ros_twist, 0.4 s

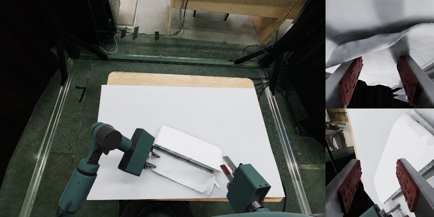R 321 -265 123, 80 5 -60, -60 9 -80, 33. L 374 -23 17, -30 -56 -77, 88 -48 1, 33. Base. Head -9 66. Camera 309 -7 684, 40 -11 -91, -14 -99 6

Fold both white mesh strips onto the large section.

right_twist: {linear: {x: 0.005, y: -0.065, z: 0.036}, angular: {x: 0.00, y: 0.01, z: 0.00}}
right_gripper: {position: 0.060}
left_twist: {linear: {x: 0.084, y: 0.045, z: 0.001}, angular: {x: 0.19, y: -0.16, z: -0.63}}
left_gripper: {position: 0.032}
cmd_vel: {linear: {x: 0.000, y: 0.000}, angular: {z: 0.000}}
head: {pan: 0.00, tilt: 0.00}
